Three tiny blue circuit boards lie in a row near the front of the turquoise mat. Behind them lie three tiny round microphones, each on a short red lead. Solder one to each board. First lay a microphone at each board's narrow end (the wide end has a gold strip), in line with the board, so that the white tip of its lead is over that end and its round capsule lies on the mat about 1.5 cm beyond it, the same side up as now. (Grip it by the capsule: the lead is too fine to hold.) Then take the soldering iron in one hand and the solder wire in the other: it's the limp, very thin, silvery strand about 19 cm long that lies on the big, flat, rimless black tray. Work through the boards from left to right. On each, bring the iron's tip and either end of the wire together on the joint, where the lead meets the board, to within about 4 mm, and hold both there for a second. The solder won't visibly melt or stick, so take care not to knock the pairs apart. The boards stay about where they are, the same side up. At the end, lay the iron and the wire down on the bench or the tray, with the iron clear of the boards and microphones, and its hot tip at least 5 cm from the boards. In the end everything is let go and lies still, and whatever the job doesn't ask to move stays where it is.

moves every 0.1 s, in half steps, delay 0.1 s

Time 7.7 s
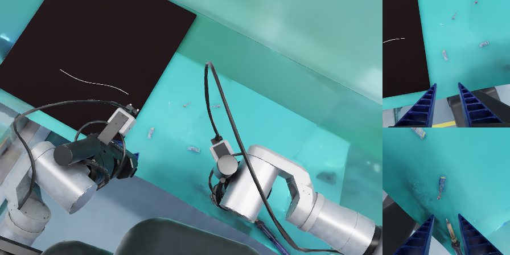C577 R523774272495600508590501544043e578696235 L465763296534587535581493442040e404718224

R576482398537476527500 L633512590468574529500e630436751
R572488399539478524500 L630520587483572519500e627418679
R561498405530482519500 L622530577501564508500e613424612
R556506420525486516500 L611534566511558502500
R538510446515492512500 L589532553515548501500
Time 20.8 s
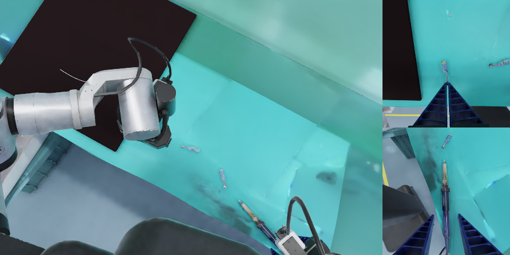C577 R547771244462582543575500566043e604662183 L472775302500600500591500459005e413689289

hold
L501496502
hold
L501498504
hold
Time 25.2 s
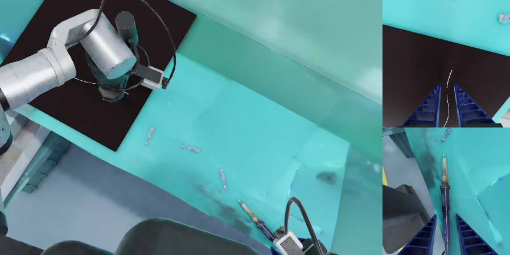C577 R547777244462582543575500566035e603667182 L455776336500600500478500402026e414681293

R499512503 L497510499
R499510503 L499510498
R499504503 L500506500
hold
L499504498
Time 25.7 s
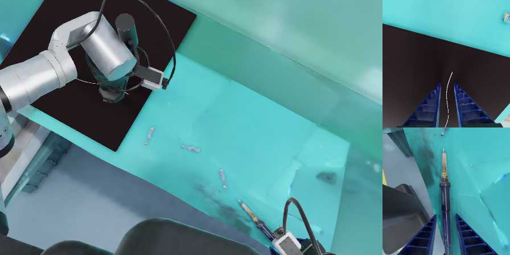C577 R547779244462582543575500566035e603670183 L455778336500600500479500402026e414682293

L499504498
L499504498
L499504498
L499504498
L499504498
L499504498
L499504498
L499504498
L499504498
L499504498
R500500500500498500466 L499502498498498501474
R500500500500498500466 L499502498498498501474
R502502499499500498480 L499502498500500500487
R502502499499500498490 L499498498
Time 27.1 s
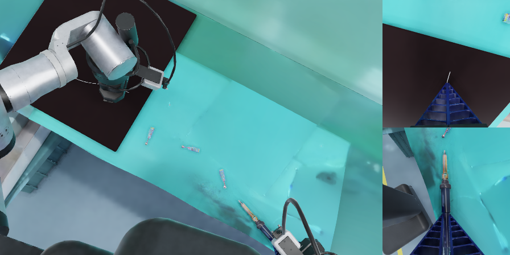C577 R546779244462582543574500567011e603670183 L455778336500600500479500402001e414682293

R502494499500502500490 L499490498
R502486499500500500490 L499484498
R499476498 L500474500
R498468501 L502466499
R498472501 L503470501
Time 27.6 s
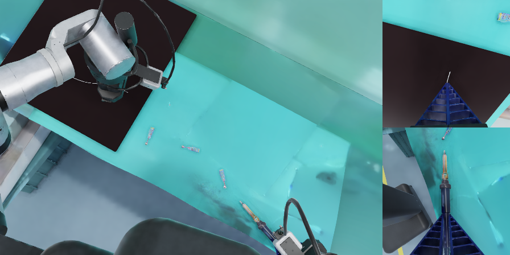C577 R547776244462582543575500567011e603667183 L454774335500600500479500402001e413681293

R498478501 L504476501
R498488501 L502486499
L502494499
hold
hold
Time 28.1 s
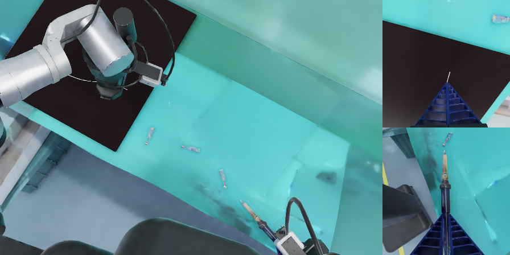C577 R546772244462582543575500567011e604664183 L455771336500600500479500402001e411679293

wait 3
R493498505 L497498492498498501499
R484494510497500497490 L495500485
R463486526494500496490 L488502466496492501499
R447480541493498494490 L481502447493488505499
R424472555490494491490 L480502427488480507499
R414468563490494489490 L485504412483472506499
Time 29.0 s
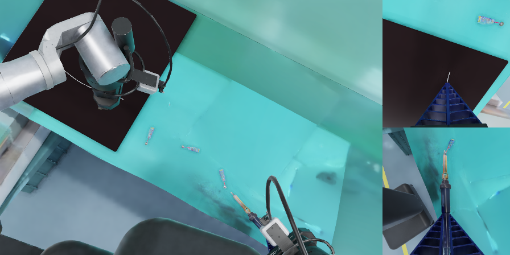C577 R539770249467587537575500566011e602671191 L452770327498600496488496401001e408679292

R405466573490494489490 L497506410477464506499
R407470572487494488490 L508504412474456505499
R407474577489494487490 L526506425471448502499
R409478578488496485490e396560640 L535506432468444501499
R412486573488496485490e385540627 L543510454469442496499
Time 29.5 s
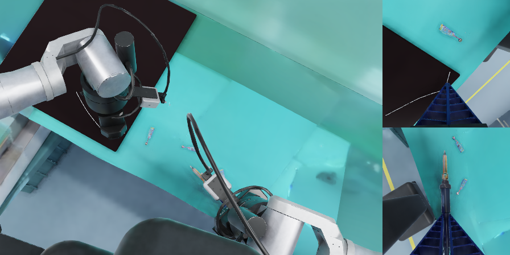C577 R516764266476594524572500570011e588692222 L454771305501596472528473408001e407682290

R412490575489496487490 L548512470470440494499e516540486
R429502562491498488490 L543514491479446495499e514536486
R445508552493498492490 L537514503485456493499
R469512531493500494490 L524512513492472495499
R480508522 L511510513496484499499
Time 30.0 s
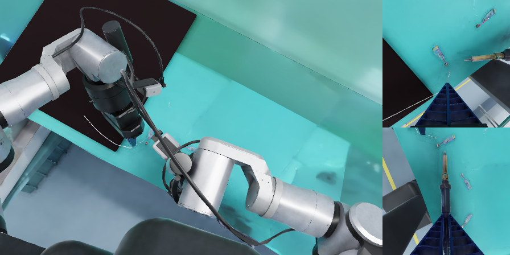C577 R498763280484598515570500572011e564697245 L465774300521588458561455435001e410689288

R493506509e492488514 L505504507498492501499
R497502503e502488510 L503500503
L501500502
L501502502
hold
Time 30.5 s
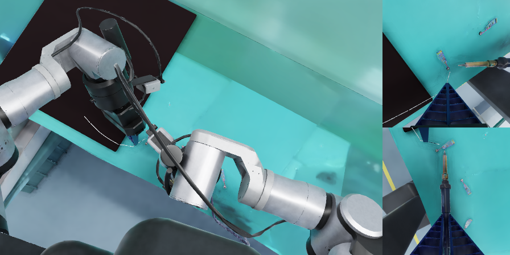C577 R495764283486598515570500571011e560695248 L466775301524587458565453441001e412690288

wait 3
R499502503 L501502502
R497504503 L503502503
R492508507 L505506507498502501499
R489510510 L505508509
R490512512 L505510507497500503499
R490514512e493494509 L502512506
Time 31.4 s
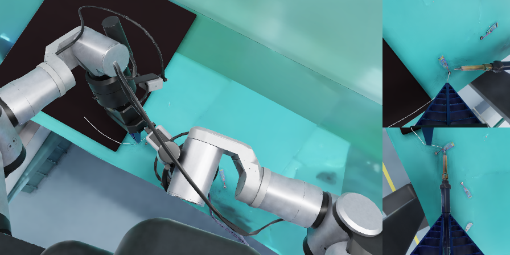C577 R494766285485598515570500571011e559695249 L468776302524587457565453441001e415691288

R494512507e496492508 L501508504
R499508503 L496506501
R498504501
hold
hold
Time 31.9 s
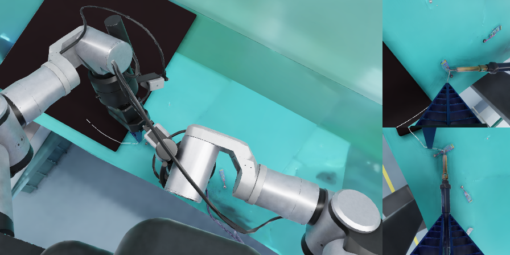C577 R493768286486598515570500571011e558694250 L468778303524587456565453441001e418691289

hold
hold
hold
hold
hold
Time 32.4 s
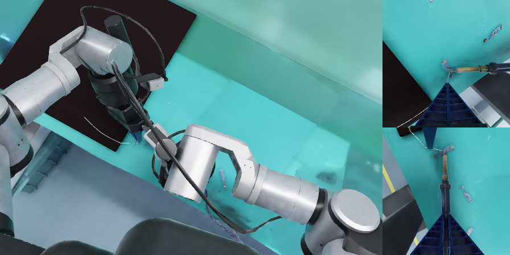C577 R493768286486598515570500571011e558694250 L468778303523587456565453441001e418691289

hold
hold
hold
hold
hold
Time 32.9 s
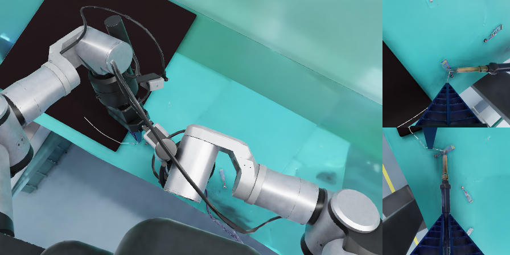C577 R493768286486598515570500571011e558694250 L468778303523587456565453441001e418691289

hold
R502490499 L499490498
R503480497 L498480494
R529476487 L514476474500502500499
R555480476 L532478452
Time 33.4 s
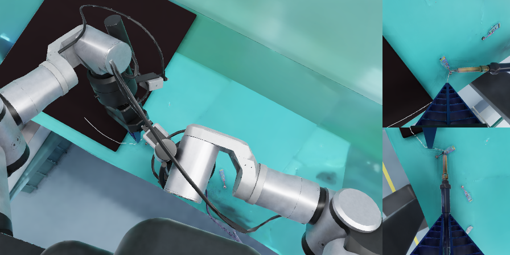C577 R494765285485598515570500572011e560694249 L468776302523587456566453441001e417691289

R583490465 L566488448
R596496459 L592496454
R590502467 L595502476
R574508475 L580508498
R543512489 L548512514
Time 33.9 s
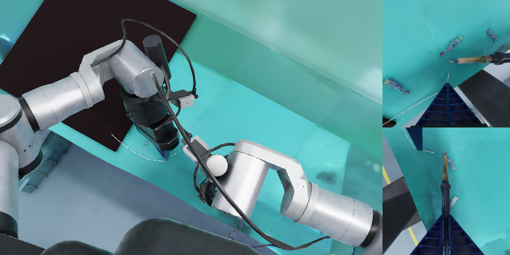C577 R515763278486598515570499571011e577691240 L486774292523587456565453440001e423693288

R520514497 L526510518
R506510500 L507506514
R506506498 L504500505
R503502497
R503502497
